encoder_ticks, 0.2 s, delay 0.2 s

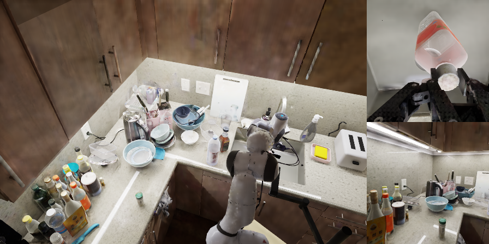R joints -54 35 -24 -90 19 132 -14, 209 -709 141, 7 -16 -98, 94 35 1, 33. Camera -111 442 1356, 51 -53 -68, -72 -69 0
1428,2447,1776,1028,2259,3546,1889,33

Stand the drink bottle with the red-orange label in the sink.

1431,2447,1773,1028,2258,3542,1896,66
